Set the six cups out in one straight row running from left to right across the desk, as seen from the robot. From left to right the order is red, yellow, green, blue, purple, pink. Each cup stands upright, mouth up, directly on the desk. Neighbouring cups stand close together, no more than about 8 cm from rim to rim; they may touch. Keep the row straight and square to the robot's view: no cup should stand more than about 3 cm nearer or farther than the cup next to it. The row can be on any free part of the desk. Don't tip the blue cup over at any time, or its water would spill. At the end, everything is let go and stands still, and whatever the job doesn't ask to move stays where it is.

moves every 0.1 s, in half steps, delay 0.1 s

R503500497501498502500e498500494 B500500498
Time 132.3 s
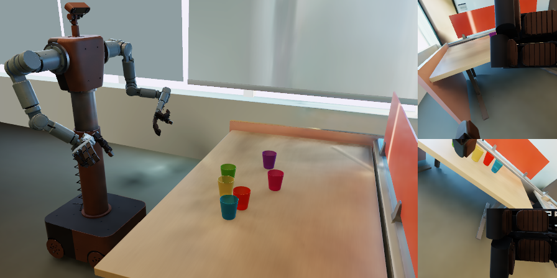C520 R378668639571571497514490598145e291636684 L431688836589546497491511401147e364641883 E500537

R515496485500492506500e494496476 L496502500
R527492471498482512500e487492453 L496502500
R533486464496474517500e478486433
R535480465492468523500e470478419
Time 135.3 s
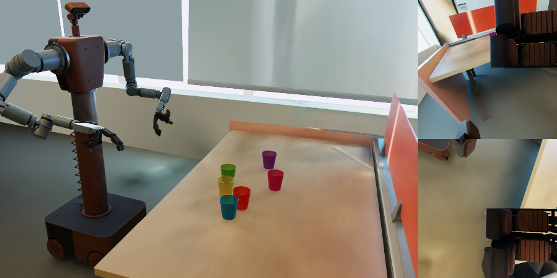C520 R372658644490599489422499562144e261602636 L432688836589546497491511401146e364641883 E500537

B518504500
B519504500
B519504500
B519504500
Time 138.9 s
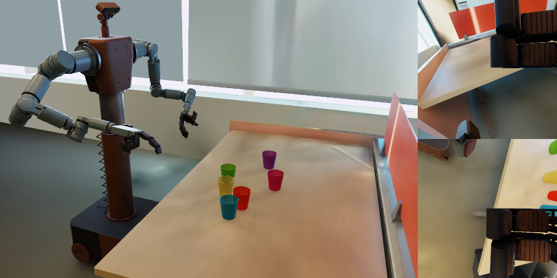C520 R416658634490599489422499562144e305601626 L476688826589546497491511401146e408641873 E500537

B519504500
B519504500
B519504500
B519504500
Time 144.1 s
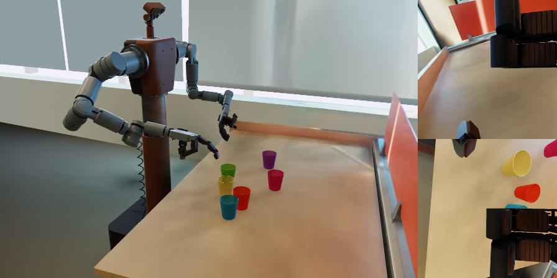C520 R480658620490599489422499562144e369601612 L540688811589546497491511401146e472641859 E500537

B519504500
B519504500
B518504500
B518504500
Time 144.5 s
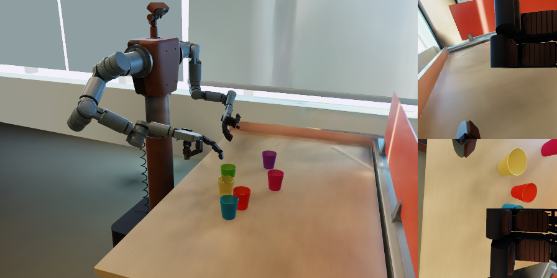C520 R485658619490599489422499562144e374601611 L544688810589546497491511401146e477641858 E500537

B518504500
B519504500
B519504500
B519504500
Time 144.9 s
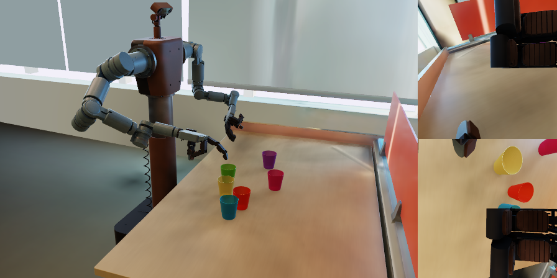C520 R490658618490599489422499562144e379601609 L550688809589546497491511401146e482641857 E500537

B519504500
B519504500
B519504500
B519504500
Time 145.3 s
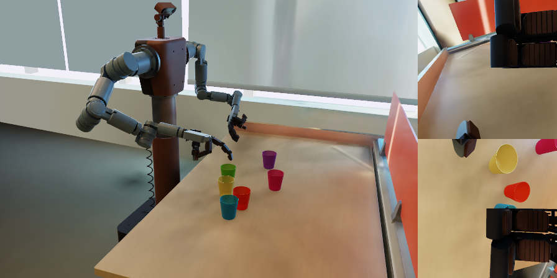C520 R494658617490599489422499562144e383601608 L554688808589546497491511401146e486641856 E500537

B519504500
B519504500
B519504500
B519504500
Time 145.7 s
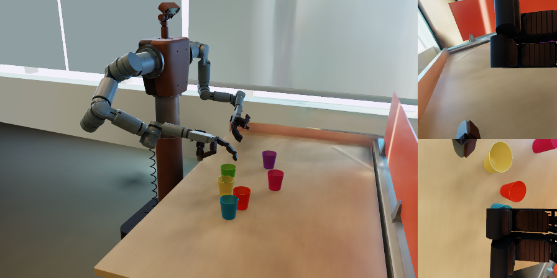C520 R500658615490599489422499562144e389601607 L559688807589546497491511401146e492641855 E500537

B519504500
B519504500
B518504500
B518504500
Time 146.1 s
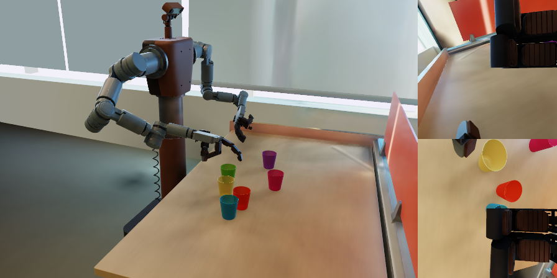C520 R505658614490599489422499562144e394601606 L564688806589546497491511401146e497641853 E500537

B518504500
B519504500
B519504500
B519504500
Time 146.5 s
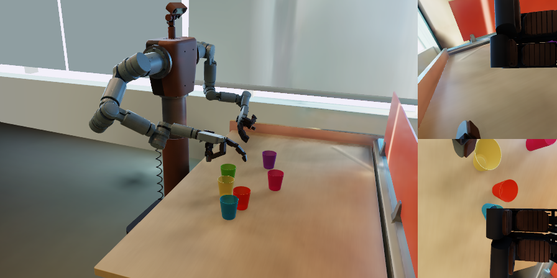C520 R510658613490599489422499562144e399601605 L569688805589546497491511401146e501641852 E500537

B519504500
B519504500
B519504500
B519504500
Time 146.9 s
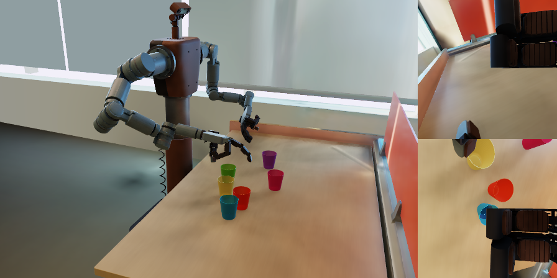C520 R515658612490599489422499562144e404601604 L574688804589546497491511401146e506641851 E500537

B519504500
B519504500
B519504500
B519504500
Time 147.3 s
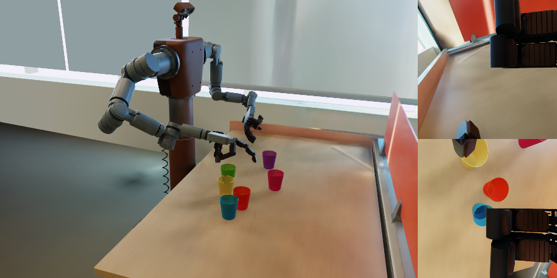C520 R519658611490599489422499562144e408601603 L579688803589546497491511401146e511641850 E500537

B519504500
B519504500
B519504500
B519504500
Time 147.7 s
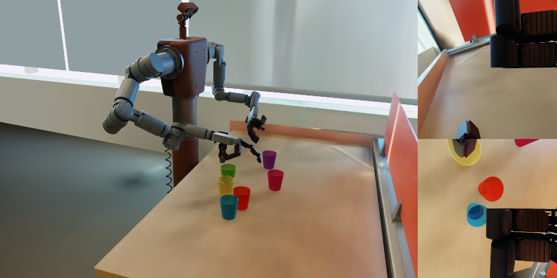C520 R524658610490599489422499562144e413601602 L584688802589546497491511401146e516641849 E500537

B514503500
B509502500
hold
hold
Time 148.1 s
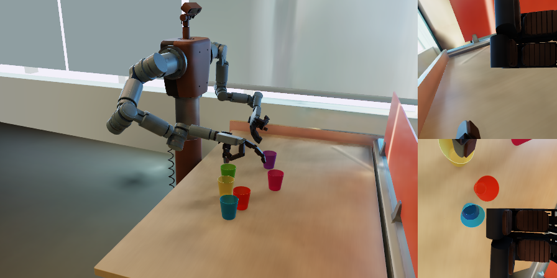C520 R528658609490599489422499562144e417601601 L588688801589546497491511401146e520641848 E500537

hold
hold
E344585
E344585
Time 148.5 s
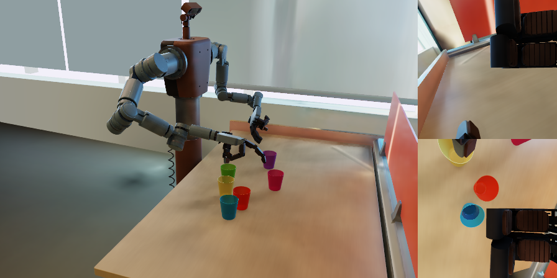C520 R528658609490599489422499562144e417601601 L588688801589546497491511401146e520641848 E500537

E386543
E456507
E493501
hold
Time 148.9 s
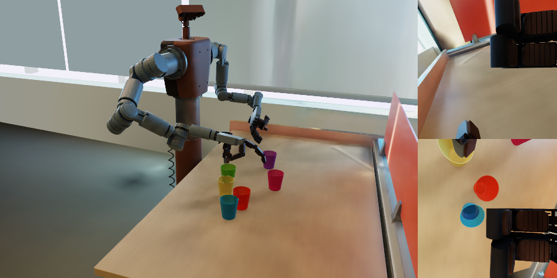C520 R528658609490599489422499562144e417601601 L588688801589546497491511401146e520641848 E469554

hold
R501502498e503500500
R504506498e506498499
R510510497500498497500e510498497
R512514497497494493500e515496496
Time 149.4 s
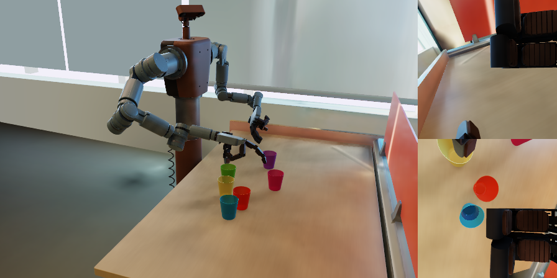C520 R529659609491599489422500562144e418601600 L588688801589546497491511401146e520641848 E469554

R512518494496492495500e517492493
R511524491496490495500e522492494
R511526491496488495500e523490492
R508530489495486496500e526490492
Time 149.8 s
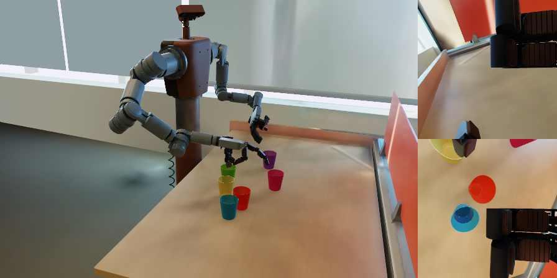C520 R531663609496599488418504557145e422600599 L588688801589546497491511401146e520641848 E469554

R503532490497484498500e525488493
R497536488496484502500e523488492
R492536484496484505500e522488494
R489534485498484506500e519488494
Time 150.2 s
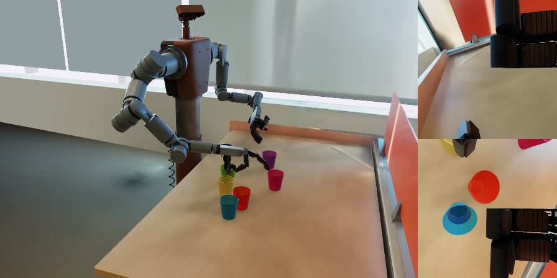C520 R531670607498599487412504546145e427598598 L588688801589546497491511401146e520641848 E469554

R486532482498486506500e516490495
R485526484498488506500e514492495
R488520486498492506500e510492497
R493512490e504496498
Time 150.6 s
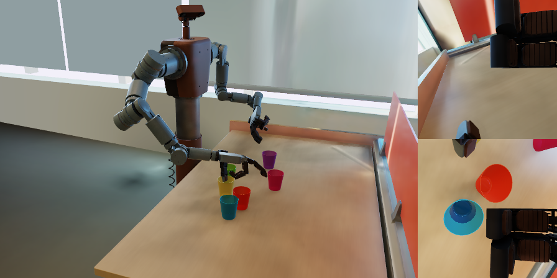C520 R528676605495599487407500538145e430596597 L588688801589546497491511401146e520641848 E469554

R496504495e501498498
hold
hold
hold
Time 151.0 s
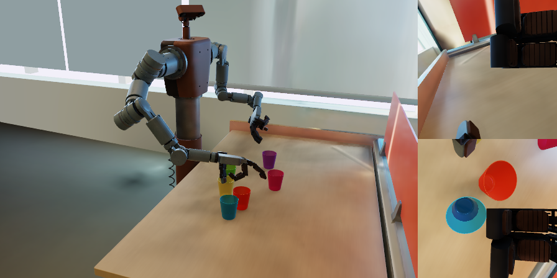C520 R528677604494599486407500537145e431595597 L588688801589546497491511401146e520641848 E469554

hold
R503512500502500501471
R504524498502500501471
R506526499
R504522501
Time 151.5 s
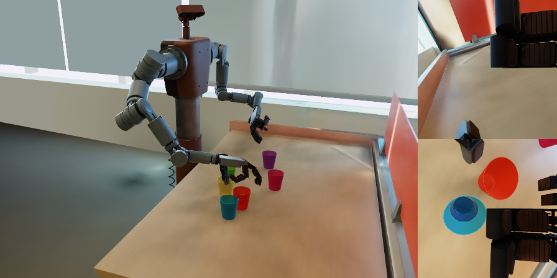C520 R528680603494599486407500537112e433597597 L588688801589546497491511401146e520641848 E469554

R499522502
R499522502
R500522500
R500522500
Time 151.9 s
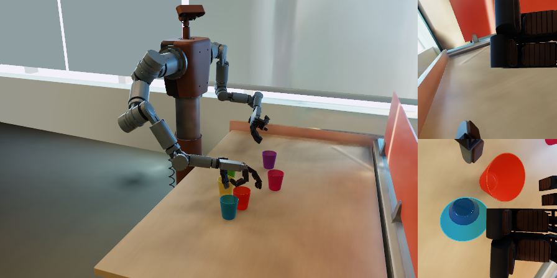C520 R529684603494599486407500537113e435600599 L588688801589546497491511401146e520641848 E469554

R500522500
R502526501
R504528501
R506530502
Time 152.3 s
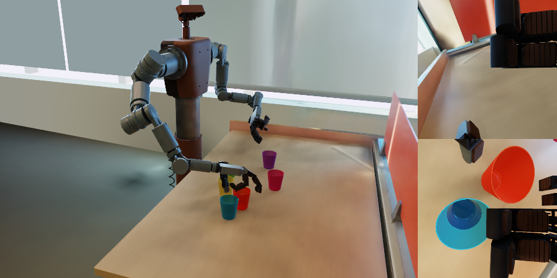C520 R529689603494599486407500537113e438603601 L588688801589546497491511401146e520641848 E469554

R506526502
R503514502500498500460
R500504500500498500460
R498500499499500502460
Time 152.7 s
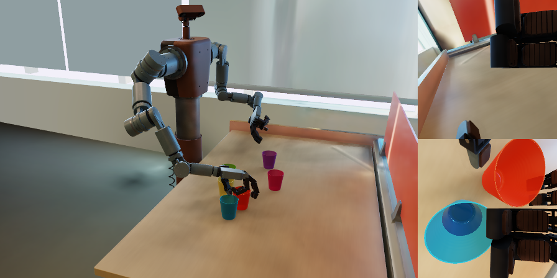C520 R530693603494599487407500537081e441606603 L588688801589546497491511401146e520641848 E469554

R500500500500500500465
R502500501500500500481
R500502500500500500481
R499500502500500500481
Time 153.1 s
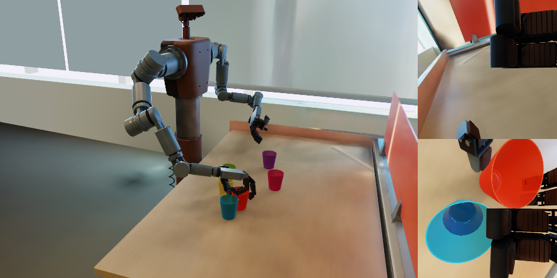C520 R529693603494599487407499536066e441606603 L588688801589546497491511401146e520641848 E469554

R500488500
R502474501
R500470497
R498472499
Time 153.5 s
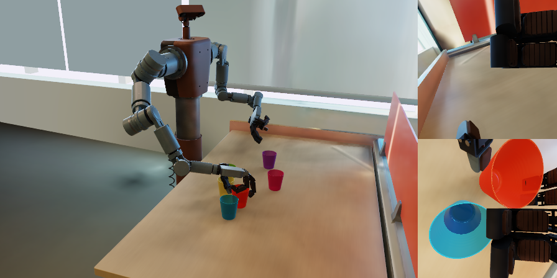C520 R529690604494599487407499536065e439604601 L588688801589546497491511401146e520641848 E469554

R500472500
R501472498
R501474498
R500474500
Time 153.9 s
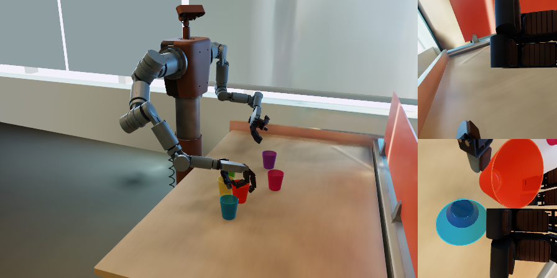C520 R529685604494599487407499536065e436600599 L588688801589546497491511401146e520641848 E469554

R500472500
R500472497
R501472498
R500470500
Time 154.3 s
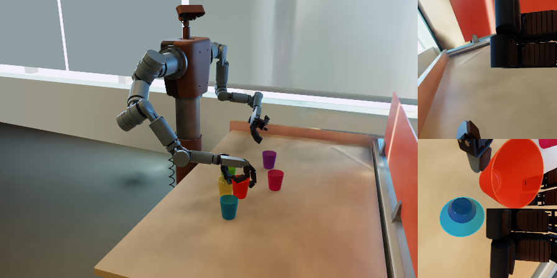C520 R529680604494599487407499536065e434597597 L588688801589546497491511401146e520641848 E469554

R500470500
R500474500
R501474498
R500472497
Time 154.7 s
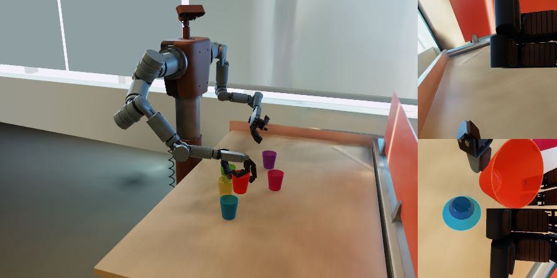C520 R530673604494599487407499536065e431593596 L588688801589546497491511401146e520641848 E469554

R498472499
R500472500
R500472500
R501470498
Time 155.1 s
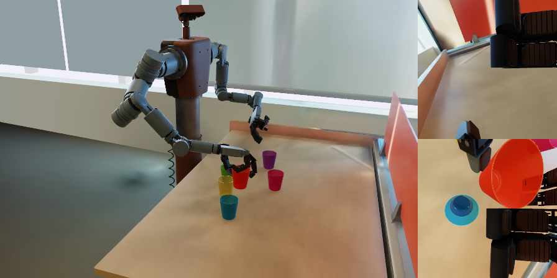C520 R529667604494599487407499536065e428590595 L588688801589546497491511401146e520641848 E469554

R501474498
R501486498
Re490506503
Re492508504
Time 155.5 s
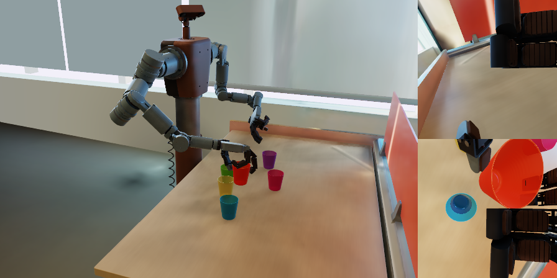C520 R530663603494599486407500536065e426588594 L588688801589546497491511401146e520641848 E469554

R497504500
hold
hold
hold
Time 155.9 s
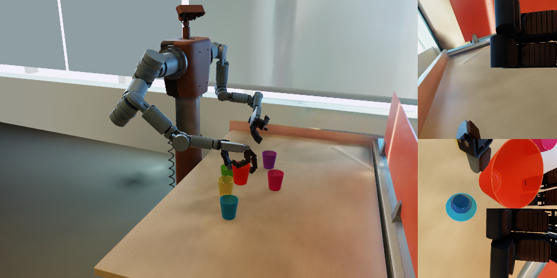C520 R530663603494599486407499536065e425588594 L588688801589546497491511401146e520641848 E469554

hold
hold
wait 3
R512502518501498498490e512506501
R542508568503490500490e539520504
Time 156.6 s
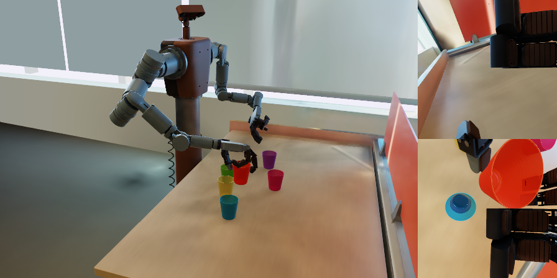C520 R530663604494599486407500536065e427589595 L588688801589546497491511401146e520641848 E469554

R574512630504478501490e575534512
R594508685504468501490e604542523
R592500718503462500490e622542536
R575492733501460498490e624534547
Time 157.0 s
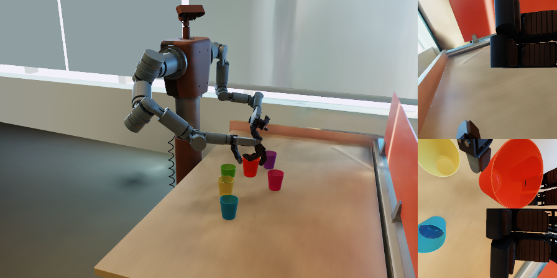C520 R542665627495599487403499524065e438595597 L588688800589546497491511401146e521641848 E469554

R551486721500462500490e612524553
R529484683500466500490e588516548
R513488613500478497490e553508533
R503494544500492497490e519502514
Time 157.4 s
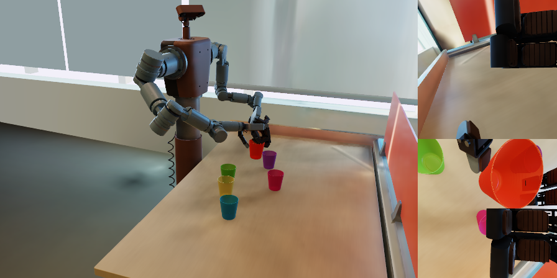C520 R554663674500599486400499494065e462600607 L588688801589546497491511401146e520641848 E469554

R500500507
hold
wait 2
R500512500
R500524500
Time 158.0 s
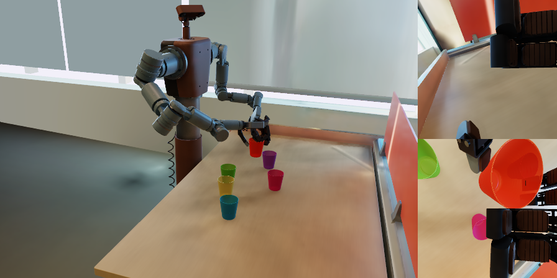C520 R555663677501599485400500492065e465601609 L588688801589546497491511401146e520641848 E469554

R500528500
R500530500
R500530500e496522512
R500530500e493524513
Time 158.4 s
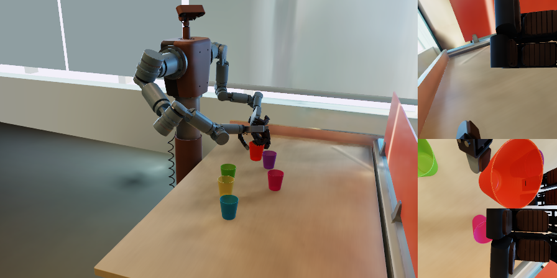C520 R555668676502599485400500492065e466602611 L588688801589546497491511401146e520641848 E469554

R500524500
R499524502
R500526500
R500530500
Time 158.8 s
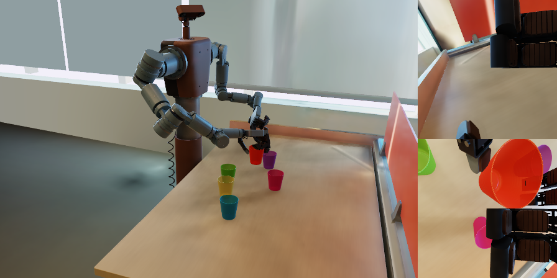C520 R555673676501599485400500493065e465606613 L588688801589546497491511401146e520641848 E469554

R500530500
R500528500
R500528500
R500524500
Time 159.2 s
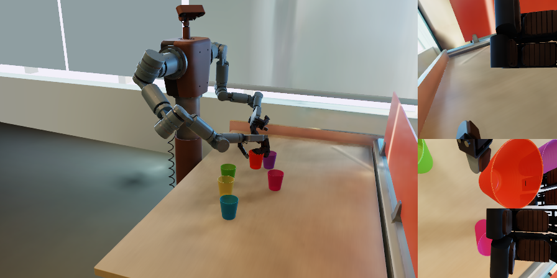C520 R555679676501599485400500493065e467608616 L588688801589546497491511401146e520641848 E469554

R500524500
R500526500e498518516
R499530502e497520518
R500530500
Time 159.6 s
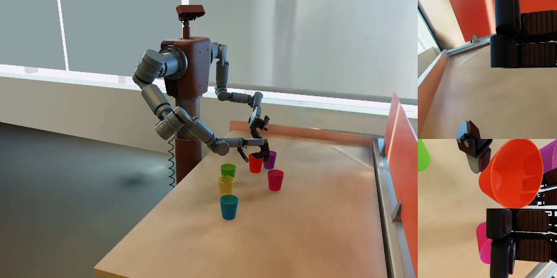C520 R555684676501599485400500492065e467610618 L588688801589546497491511401146e520641848 E469554

R500528500
R500528500
R499524502
R499518502
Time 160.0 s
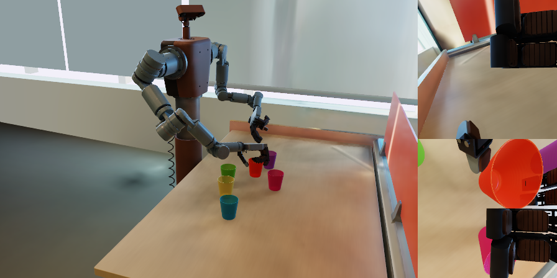C520 R555690676501599485400500493065e468613622 L588688801589546497491511401146e520641848 E469554

R500516500
R500510500499500502540
R502502501499500502540
R502500501500500500540
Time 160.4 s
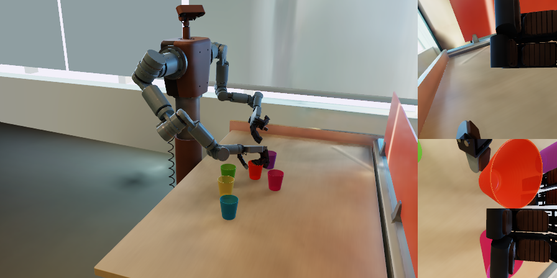C520 R555693676501599485400500493078e469614624 L588688801589546497491511401146e520641848 E469554

R500500500500500500525
R500500500500500500514
hold
hold
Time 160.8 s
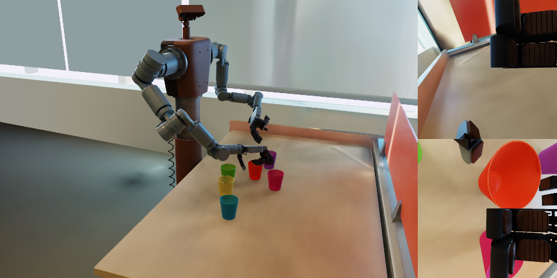C520 R555693677501599485400500492113e469614624 L588688801589546497491511401146e520641848 E469554

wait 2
R497488498
R495478496
R496472495
R497472493
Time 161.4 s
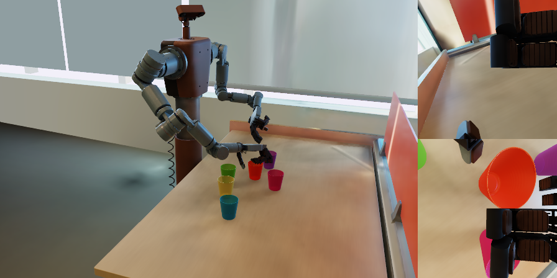C520 R554690677501599485400500492113e468613622 L588688801589546497491511401146e520641848 E469554

R497472493
R498484496
R498482499
R498476499
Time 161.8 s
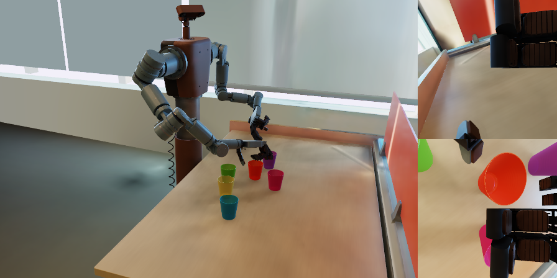C520 R553686676501599485400500492113e466611618 L588688801589546497491511401146e520641848 E469554

R501472498
R501472498
R500472500
R500472500
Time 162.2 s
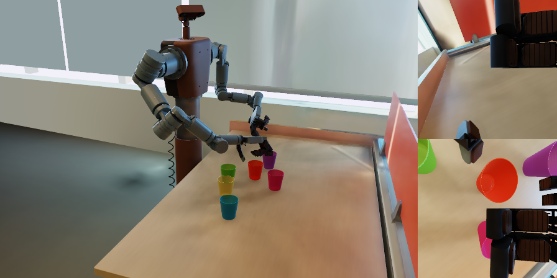C520 R553680676501599485400499492113e465609615 L588688801589546497491511401146e520641848 E469554

R500470500
R500478500
R500492500
hold
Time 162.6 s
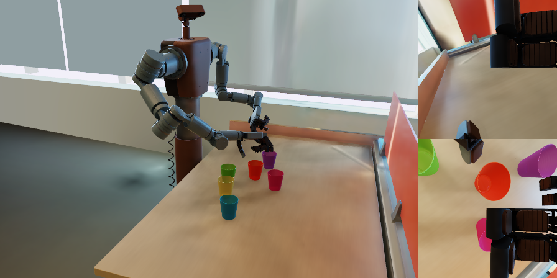C520 R553675676501599485400500492113e464607613 L588688801589546497491511401146e520641848 E469554

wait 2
R507500493502504501500e502500501
R524500478503512500500e506502505
R543502457501522498500e510506510
R557506438500532500500e513508517
